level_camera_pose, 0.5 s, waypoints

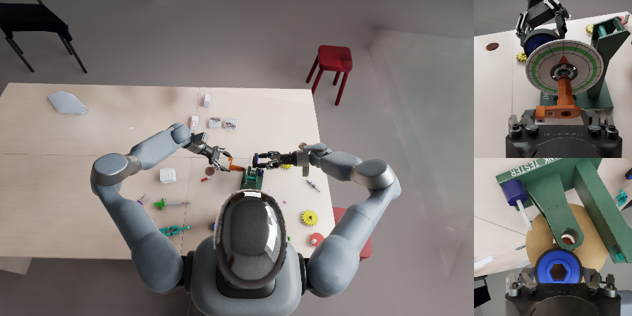R 98 1094 649, -97 25 8, -18 -42 -89, 72. L -19 1127 648, 71 70 -8, -19 9 -98, 68. Camera 1247, 1 85 52, 100 -1 0
R524774412403525508482458411072 L495782412571570492481509402068

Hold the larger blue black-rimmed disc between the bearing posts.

R524775411404525507482458411030 L495782412571570492481509402027
